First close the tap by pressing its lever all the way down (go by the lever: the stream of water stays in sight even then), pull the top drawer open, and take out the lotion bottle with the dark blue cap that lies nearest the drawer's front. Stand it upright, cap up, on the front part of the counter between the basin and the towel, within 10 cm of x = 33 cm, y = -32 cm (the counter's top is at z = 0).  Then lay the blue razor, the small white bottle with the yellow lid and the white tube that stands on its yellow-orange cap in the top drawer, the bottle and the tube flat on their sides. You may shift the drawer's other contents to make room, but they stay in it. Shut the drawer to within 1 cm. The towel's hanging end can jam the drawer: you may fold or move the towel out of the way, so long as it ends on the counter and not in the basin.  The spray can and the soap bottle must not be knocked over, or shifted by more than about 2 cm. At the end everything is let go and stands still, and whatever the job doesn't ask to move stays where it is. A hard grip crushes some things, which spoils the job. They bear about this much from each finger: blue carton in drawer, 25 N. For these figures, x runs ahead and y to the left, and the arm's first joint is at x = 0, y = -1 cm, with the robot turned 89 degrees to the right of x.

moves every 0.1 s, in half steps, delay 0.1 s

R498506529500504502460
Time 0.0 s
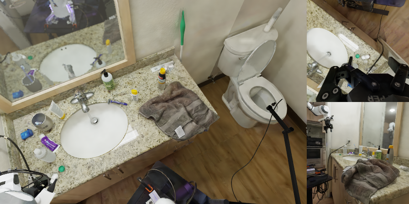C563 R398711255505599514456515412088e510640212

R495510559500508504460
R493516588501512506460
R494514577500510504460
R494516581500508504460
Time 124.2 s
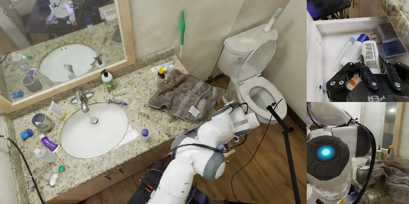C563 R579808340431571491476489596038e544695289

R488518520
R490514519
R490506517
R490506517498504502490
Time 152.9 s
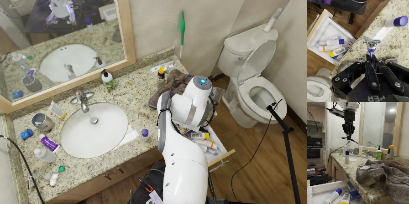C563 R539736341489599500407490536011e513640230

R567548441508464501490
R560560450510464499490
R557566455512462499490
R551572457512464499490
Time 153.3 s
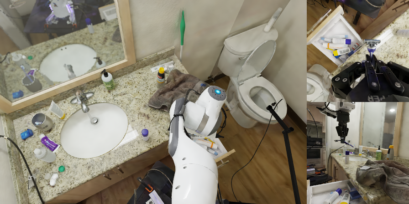C563 R550743334487599499403487518011e515640228

R549576460512464500490
R548582464512464500490
R546584468512464500490
R539590475514464502490
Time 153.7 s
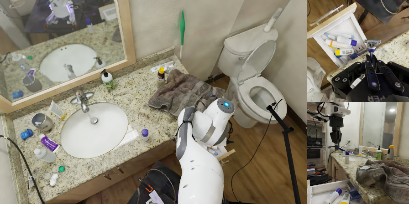C563 R559753328486599501401486499011e517640230

R532596480514466502490
R526594483514468502490
R515600488512468502490
R507604493512466502490
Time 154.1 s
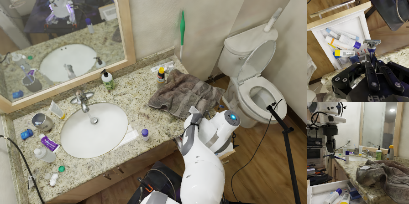C563 R564763324483598504403484483011e517641235

R504592498512472500490
R500596498510472501490
R498600498512470500490
R498586498510474501490
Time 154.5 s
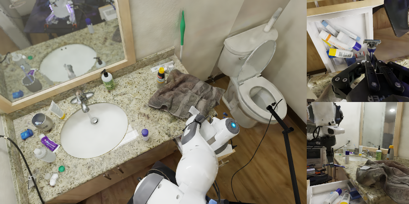C563 R563776324478597507408482467011e514643246

R498592496510474501490
R498596498510474501490
R502582500508478501490
R504588500504488500490e512536567
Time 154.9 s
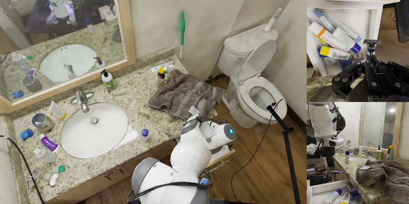C563 R561790324473596509415481451011e513648259

R502592502504494498490e514540567
R502574502
R498574500
R494570501
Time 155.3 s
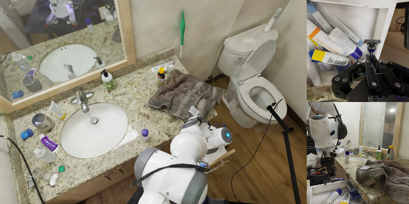C563 R560800325472596509417481448011e514653267

R496552500
R496550499
R496546500
R498540500
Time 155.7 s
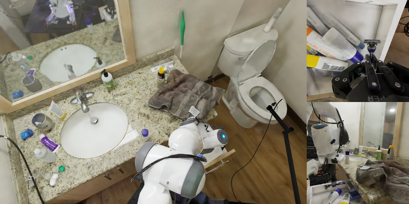C563 R558808326472596509417481448011e514657273

R498536498
R500532496499504494490
R500528496500504496490
R501522496
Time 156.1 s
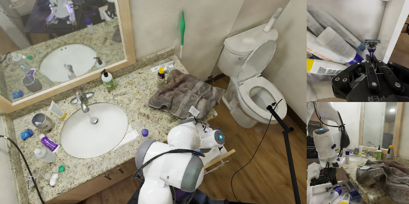C563 R557812326472596509417481448011e514660276

R501520496
R501520496501502496490
R501522496501502496490
R501522496501504494490
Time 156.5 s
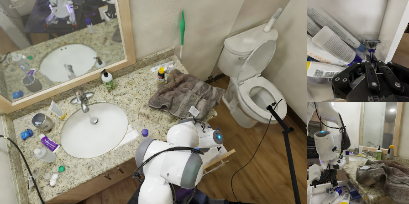C563 R555815327472595509417480448011e514661278

R503518494501504494490
R505512493501504496490
R505508493
R507504493
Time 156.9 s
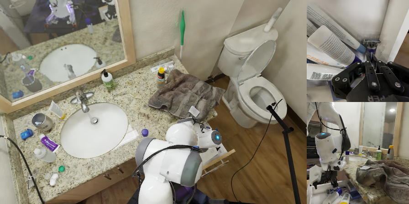C563 R555817327472596509417480448011e514662279

R507504493
R505504493
R505502491
R501502492
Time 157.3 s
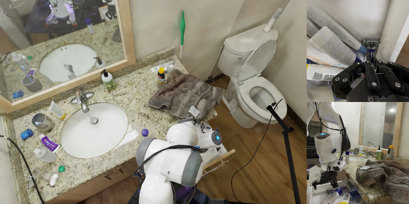C563 R556817327473596510416482449011e514662279

R499500492
R497500492
R497498492
R497498492
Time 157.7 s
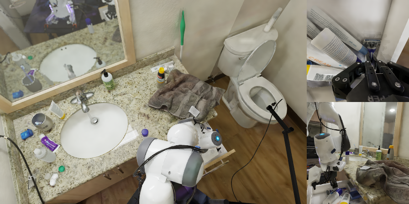C563 R556817327474596510416482449011e515662279

R495498493
R495498495
R496498499
hold
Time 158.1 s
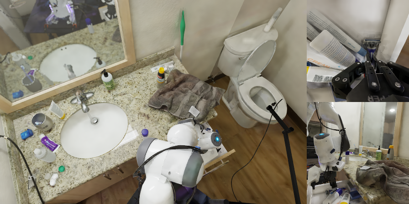C563 R556818326474596510416482449011e514662279

hold
hold
R498498502500498500514
R500498502500498500509
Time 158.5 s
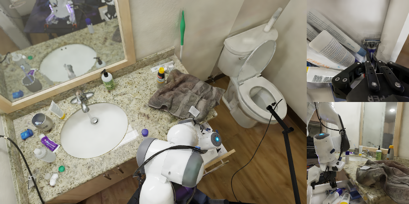C563 R556818326474596510416482449011e514662279

R500498502500500500509
hold
hold
hold
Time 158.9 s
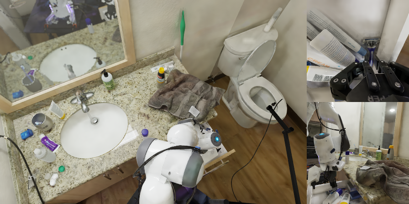C563 R556817326474596510416483449019e514661278

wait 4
R502458502
R504418503
R509378505
R505352507504504498500
R500336502506508497500
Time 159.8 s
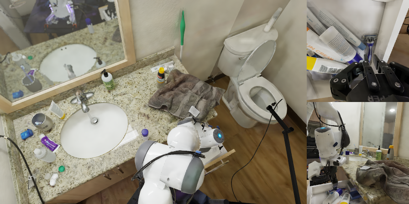C563 R558808327475596508416482448019e513657272

R494330499506510497500
R479328497506510499528
R468330500508512501528
R434346506510512501525
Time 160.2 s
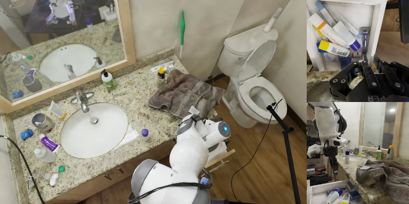C563 R559784328478597510415485450027e513646253

R407362514510512501515
R391400516508512501506
R389430518508510501500
R397454517506508499500
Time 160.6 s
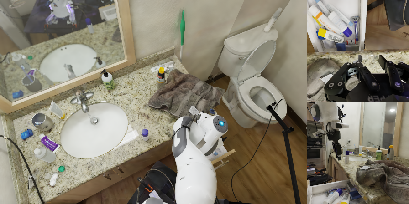C563 R547765330478597514412487454047e516640230

R427474513504508498500
R434478518505508495500
R432478523505510495500
R423476526507510495500
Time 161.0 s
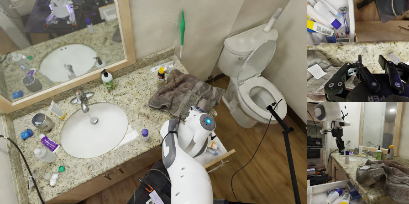C563 R533760332478596516411487455047e515640222

R436478522508508497500
R432478523508508497500
R430476523508508497500
R421474526508508497500
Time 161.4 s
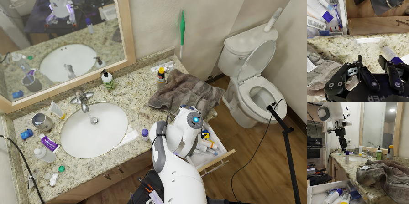C563 R522757334479596518410489457047e514640219

R435478524506508497500
R433478525508508497500
R431478525508508497500
R421476526508510497500
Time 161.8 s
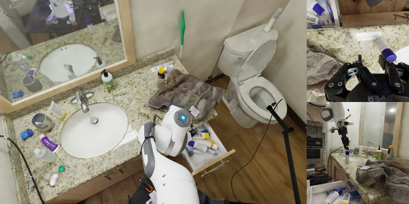C563 R509753337480596521409490459047e513640217

R434480522506508497500
R432480523508508497500
R429480525508508497500
R419478526508508497500
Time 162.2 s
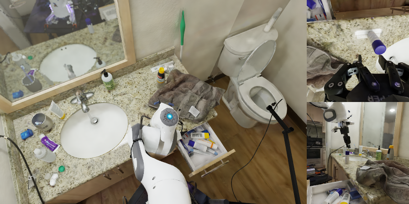C563 R499750339481596523408492461047e511640216

R430482523508508499500
R429482525508508499500
R425482528508508499500
R415480529508508499500
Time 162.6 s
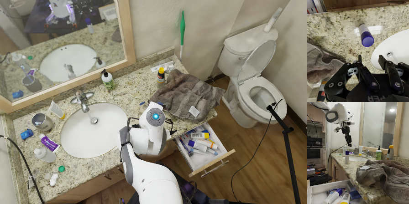C563 R486748341483595527407493464047e509640216

R429482527506508499500
R425484530506508499500
R422484534506508499500
R410486536508508499500
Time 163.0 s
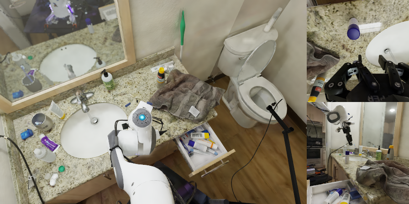C563 R476745341483594529406494466047e508640216

R422490534506508499500
R418494535506508501500
R416494537506508501500
R406494538508508501500
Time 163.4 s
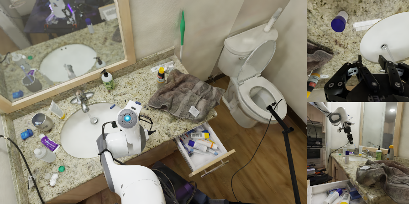C563 R465743343485593532405496468047e505639217

R418496535506506501500
R413496533506506501500
R409496534506508501500
R400496535506508501500
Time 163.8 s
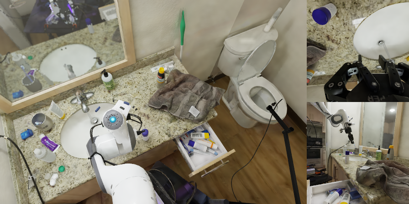C563 R452741345486592536405497470047e502639221

R415498533506506503500
R416500535506508503500
R414500535506508503500
R402500535508508503500
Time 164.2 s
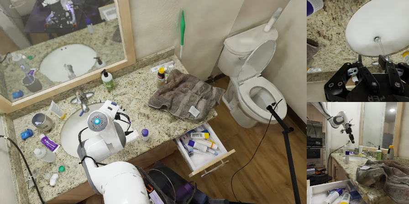C563 R440740346487591539404498473047e499639224

R413502531506506503500
R409502532507506505500
R406500534507508505500
R395500533507508505500
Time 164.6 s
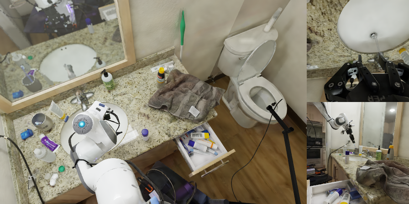C563 R429740347488590543403500475047e496640228

R409502532505506505500
R407504530505506505500
R405502530504508503500
R395502529504508503500
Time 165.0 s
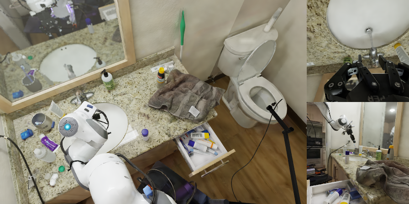C563 R417739348488587547403500477047e493641234

R408504526502508504500
R404504524502508504500
R400504525504508503500
R390504524506508503500
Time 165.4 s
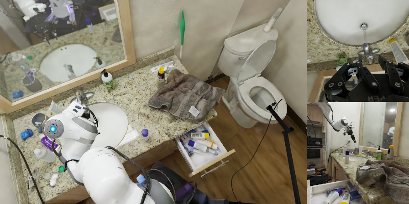C563 R406738350489585551402500479047e490642240

R404506520504506503500
R402508520502506504500
R400506523504508503500
R390506524506508503500
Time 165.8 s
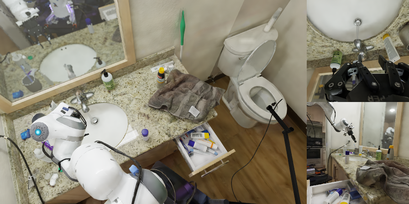C563 R394737351490583554402500482047e486645246

R404508522504508503500
R402510522504508503500
R398510525504508501500
R396510525506508501500
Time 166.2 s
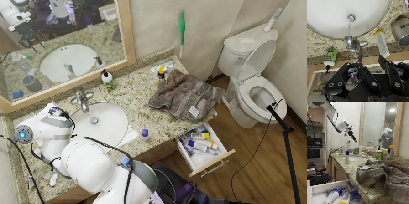C563 R381736351491581558401500484047e480648251

R404512524506506501500
R419526528506506503500
R436534532504506503500
R448540533504506501500
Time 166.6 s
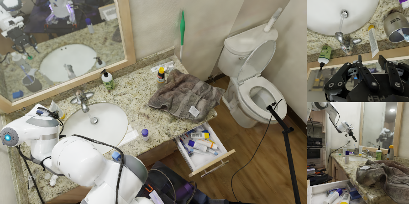C563 R369736353491578561401500486047e474653257

R455538530504506501500
R459534525502506502500
R462530521
R466528518502504500500
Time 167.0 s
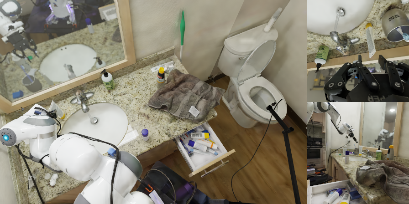C563 R366739356492577563401500488047e470656259

R468528518e463530513
R470528518504504500500
R469526514
R473524511
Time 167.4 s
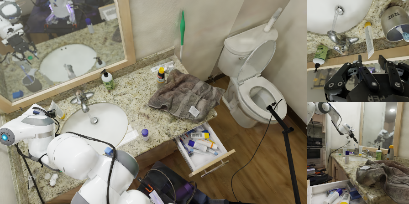C563 R364740357493577564401500489047e468658260

R479520509
R483518510
R485518508
R485518508
